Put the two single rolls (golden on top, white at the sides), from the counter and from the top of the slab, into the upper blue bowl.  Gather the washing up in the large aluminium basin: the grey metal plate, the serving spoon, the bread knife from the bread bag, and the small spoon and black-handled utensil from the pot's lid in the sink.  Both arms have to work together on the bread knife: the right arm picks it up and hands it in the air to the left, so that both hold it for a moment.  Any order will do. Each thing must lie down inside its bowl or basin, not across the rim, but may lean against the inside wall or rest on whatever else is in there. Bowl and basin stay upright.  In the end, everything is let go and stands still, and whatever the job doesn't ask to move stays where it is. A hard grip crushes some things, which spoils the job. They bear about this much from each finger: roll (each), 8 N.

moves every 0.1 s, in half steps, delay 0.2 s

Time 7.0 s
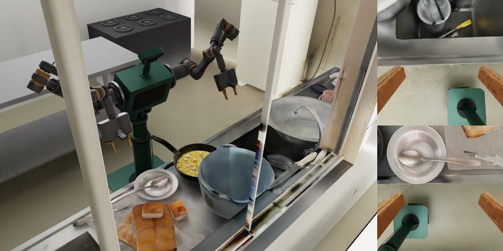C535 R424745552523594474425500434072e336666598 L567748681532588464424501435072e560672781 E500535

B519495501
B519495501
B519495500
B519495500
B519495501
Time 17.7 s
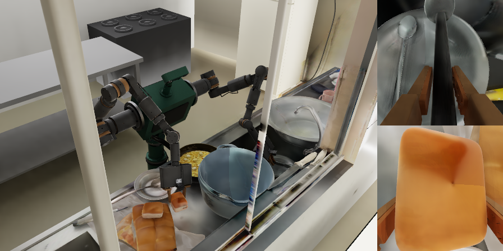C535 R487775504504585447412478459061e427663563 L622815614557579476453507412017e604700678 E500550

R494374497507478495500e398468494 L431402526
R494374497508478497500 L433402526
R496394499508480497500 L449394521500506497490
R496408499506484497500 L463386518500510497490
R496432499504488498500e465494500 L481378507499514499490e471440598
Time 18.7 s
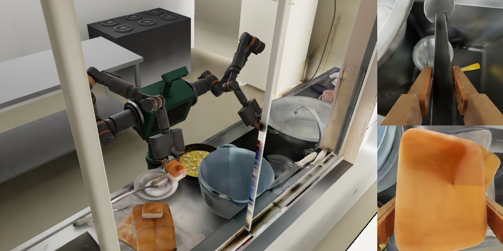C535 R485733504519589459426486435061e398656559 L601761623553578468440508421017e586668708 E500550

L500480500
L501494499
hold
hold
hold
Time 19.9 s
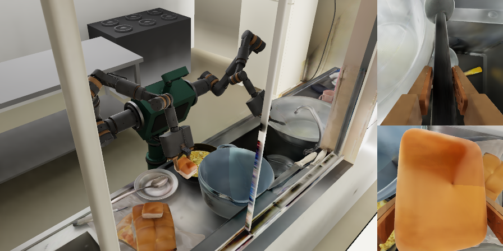C535 R501732509525590466435489425061e410659555 L617753628552578467438508422017e594674725 E500550

R618496536510474498500 L612504552
R618502533510474498500 L609508552
R617510532508474500500e605556497 L608512550
R602550521506482500500e593558497 L600538547
R584582508504488498500 L590564540
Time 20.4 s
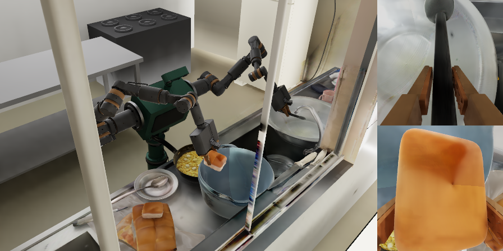C535 R533731518534592482456498410061e431670549 L648753641552579467438508422017e607691741 E500550

R558606495503494500500 L558598525
R539614489 L528616511
R532618488 L510624504
R530618487 L503618500
R530614487 L507592495
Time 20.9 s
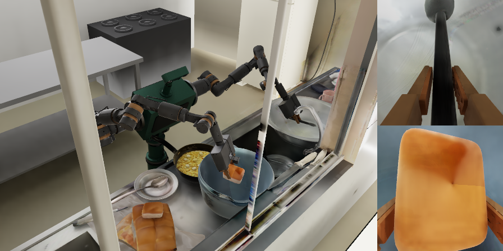C535 R549757517536592485461500408061e448685545 L663777647553578466439508421017e615707747 E500550

R529608489 L515566492
R522584490 L518542492
R518562495 L515530492
R512542495 L507514495500500500515
R511530497 L501504499500500500515
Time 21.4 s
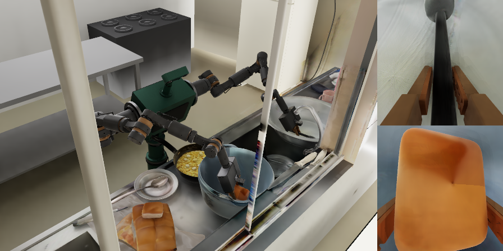C535 R556782514535592485460500408061e456698542 L666793645552579467439507421017e619714744 E500550

R506516497500500500512e509510508 L500500500500500500511
R501504499500500500512
R499500499499500501505
hold
hold
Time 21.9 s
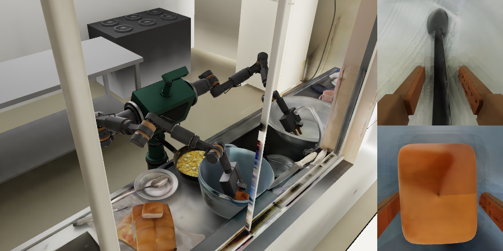C535 R558786514535593485460500408073e459701542 L666794645552579467439507421032e619714743 E500550

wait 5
R493486502 L492488503
R489472503 L485478508
R481442507 L474446508
R472420513 L465420509
R467396513 L464392498
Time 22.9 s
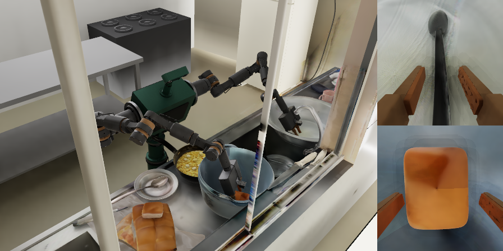C535 R555780515534593485461499408073e456696543 L663789647552579468439508421032e617711745 E500550

R460384515 L465378488
R461378516 L456380480
R463378515 L444388476500498497500
R455390508 L422416467503496494500
R445398501 L402438460503494494500
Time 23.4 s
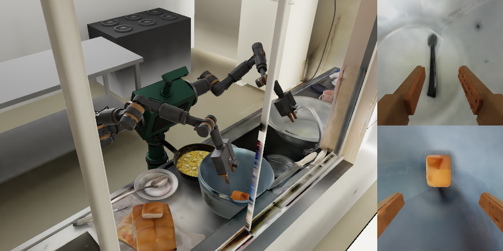C535 R545750519534593485460499408073e444680547 L651760644552579468439507421032e609695743 E500550

R421434480 L392466456504494496500
R402470463 L386486454504494496500
R387490455 L383494454505494494500
R383494448501500499500e393464484 L383498454505494494500
R381502449503492503500e403476482 L396528454504494496500
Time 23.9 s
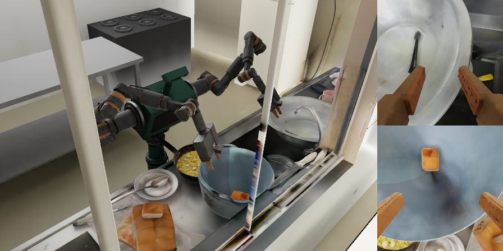C535 R523736514535593485461499408073e424668546 L621752633557578474446510416032e593674724 E500550

R380504445502488507500 L407556457506494497500
R380508445503482511500 L441592473504498498500
R381512447504476514500 L474618482
R384514447502474515500 L497630495
R384514447504472517500 L511630499
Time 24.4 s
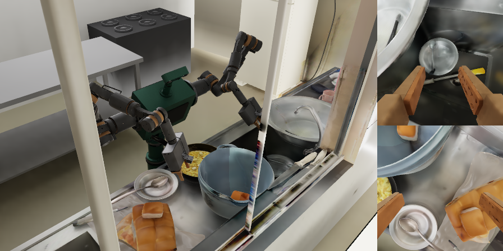C535 R490737499529595491475498403073e400665539 L602769623559577476450512414032e583669698 E500550

R390518449505472515500 L536622508
R395524449504474514500 L555616514
R427552464502482510500 L568606520e593596492
R455576478502490507500 L579600525e594600512
R477564493502494504500e494510489 L575588524
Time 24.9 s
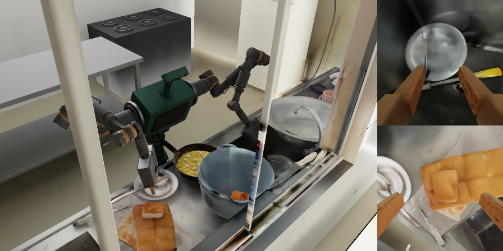C535 R463745486516599498499499400073e387670531 L613800623559577476448514416032e597686684 E500550

R493542499 L568578523
R499520501 L548554516
R499506501 L528534511
L512516505
L503506503
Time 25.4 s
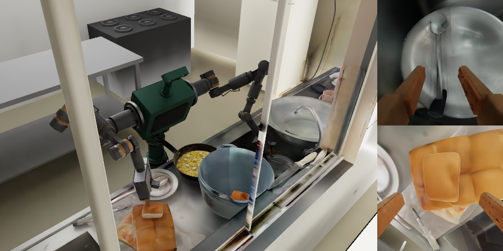C535 R460755485514599500503499400073e386672528 L628816627559577477449513415032e612703688 E500550

hold
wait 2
R503514500 L510510498501498499500
R505528497500496500500 L519522493
R507544498 L526536491501498501500
R508558500501496501500 L533544490
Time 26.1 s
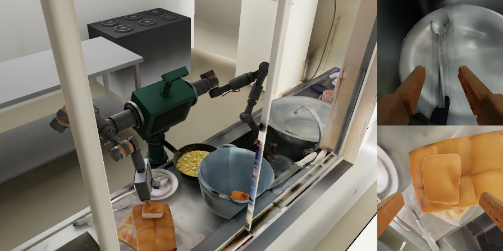C535 R461758485515599500504499400073e386673527 L630819627560577478450514414032e613706687 E500550

R507554501 L532540491
R506544503 L527536494500498500500
R504534501 L520528496
R503530503 L515524495
R501516501500498500485 L508514497500500500468
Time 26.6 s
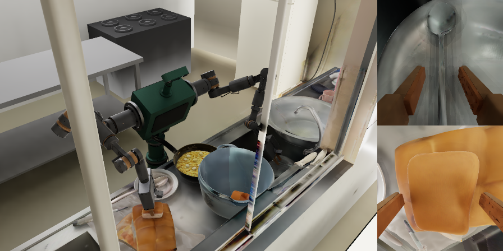C535 R463770485514599501506500400073e389676523 L638829625559578479451514414032e615712685 E500550

R500504500500498500485 L501504501501500499468
R500500500500500500492 L501500501500500500478
L500500500500500500489
L500500500500500500493
L500500500500500500493
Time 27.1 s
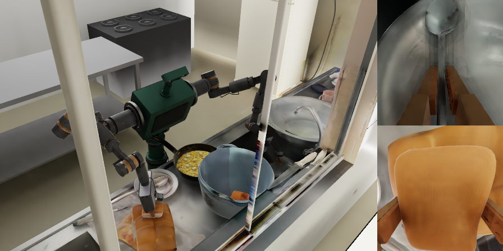C535 R463772485514599501506500400059e389677523 L639831624560577479451514414008e615714684 E500550

L500500500500500500493
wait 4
R500484500 L494486500
R500468500 L489476498
R514436502500504497500 L478458494
R529408507500508497500 L468444493
R548396516499514499500 L451430491
R563388519499518499500 L433418491
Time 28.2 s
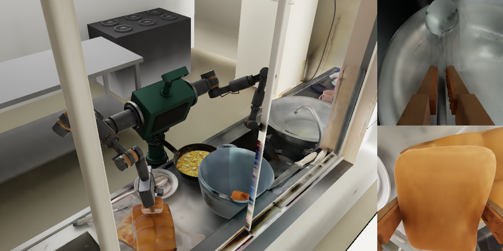C535 R465760486514599501503501400059e392674526 L634823624559578480452514414008e612707683 E500550

R563396519499516499500 L422410492
R558406517499514499500 L416408492
R540434512499510499500 L414406491e439426499
R526462507499506499500e527490521 L416408492e435428504
R510484504 L430398494499506499493
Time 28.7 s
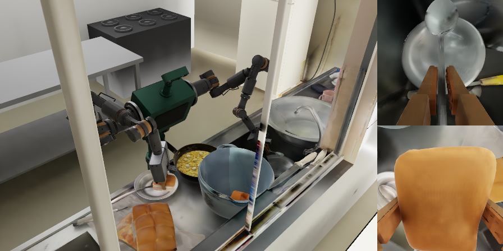C535 R480735491516599498489500401059e402669534 L613801623559578480452514413008e599688684 E500550

R503496500 L447384496499508499493
L471376496499512499493
L491372498499516499493
L499386501497512500493e491468594
L499396501496510499493e496482582
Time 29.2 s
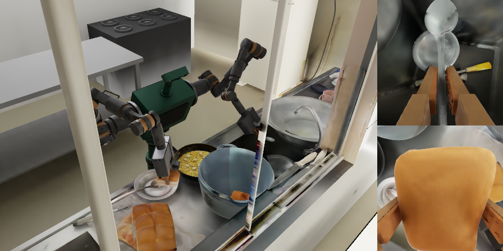C535 R481733491516599498487500401059e405668536 L601772623557578476444516419008e586671695 E500550

L499430501497508500493
L501456499
L501478501
L500494500
hold
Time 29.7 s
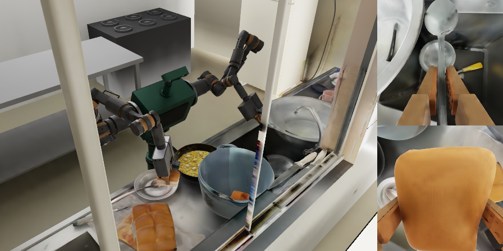C535 R481733491516599498487500401059e405668536 L601755623556578472440515422008e585667710 E500550

hold
R515498511500502500500 L514496505
R529498521500504500500 L528494511500502500493
R549498533499508499500 L558492525
R565496542499510499500 L587486538
R584494556500510500500 L608486548
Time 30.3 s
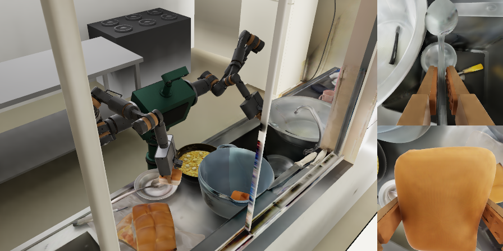C535 R486733495516599497483500401059e410668538 L608754626556578471438515423008e589670716 E500550

R597496565500514500500 L616488553
R603496570499514499500 L617498558
R603494571499514499500 L617504561
R603498568500514500500 L616506563
R602502566500514500500 L613506563
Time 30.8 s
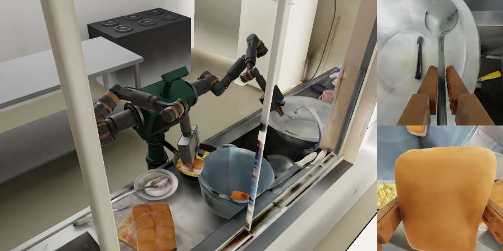C535 R511731511516598494470500405059e428670546 L638752640556578471438516423008e603685736 E500550

R588538554499512499500 L608524559
R575572540499508499500 L604542555
R546600520 L574582540e533592538
R526614501 L545614522e532592524
R514620494 L520630507
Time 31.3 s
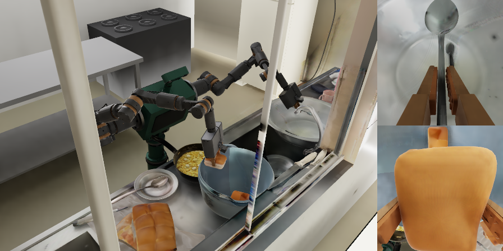C535 R534744524518598493462500408059e447680552 L667761655557577471440516422008e612705751 E500550

R512620495e522528493 L506628503
R512614495e527534494 L510600498
R512608492 L518572492
R510586495 L519548490
R506564497 L517534493
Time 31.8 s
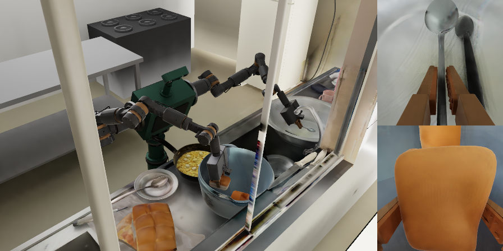C535 R538775522517598493461500408059e452687549 L672789655556577471439514422008e618720752 E500550

R504542498 L510514495500500500525
R503532500 L501504499499500499525
R501516499500500500514 L500500500499500499518
R500504500500500500514 L500500500500500500507e499492499
R500500500500502500507 Le500490497
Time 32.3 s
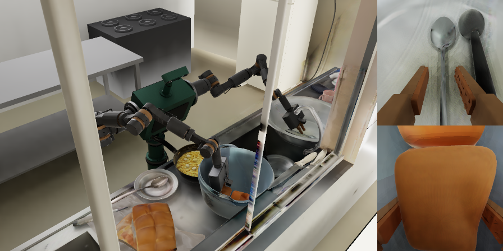C535 R539786522517598494461501408065e456692547 L674793654557577471439515422032e619720749 E500550

hold
hold
hold
hold
hold
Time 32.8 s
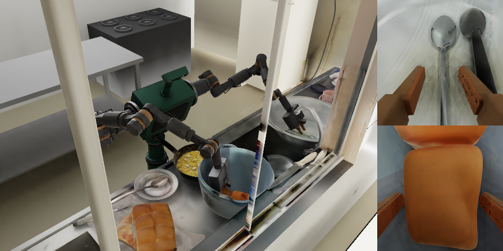C535 R539786522517598493461500408073e456692547 L674793654556577471440515422032e619720749 E500550

hold
hold
R497484500 L492488503
R496470502 L483478507
R492440503 L474450508
R486414506 L464424510
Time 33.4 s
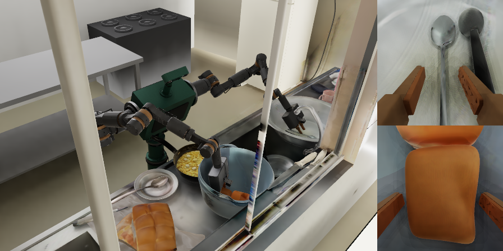C535 R538784522516598493461500408073e454690548 L672791655557577471440515422032e618718750 E500550

R485390505 L462396498
R483376507 L465380488
R483376507 L458384484500506500500
R482374508 L447384482500512500500
R473392492 L425408476501522501500
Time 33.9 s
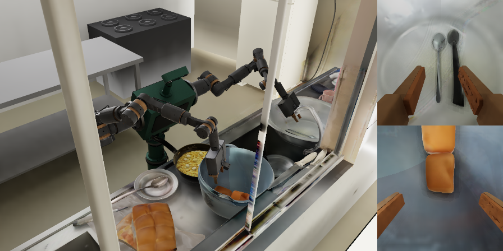C535 R534755524516599493460500408073e448681552 L661766654555578471438514423032e613709753 E500550

R462408477 L406428470504532501500
R439444448 L392452467504540501508
R425478422 L383472465506546503508
R409496416501504501500 L381480465507546504500
R405502420503508500500 L385480466506544503500
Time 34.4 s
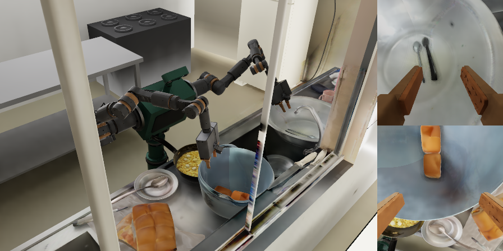C535 R523736517517598493461500408073e440674552 L638750648543581460419515443039e606697753 E500550

R394514450510532501463 L386482468506546503500
R384522479517552502463e418462501 L382484466507548504500
R388526502517560502472e421462515 L382486464507546504500
R393528511517564502483 L383488462506546503500
R399528519520562502494 L385490458507546504500
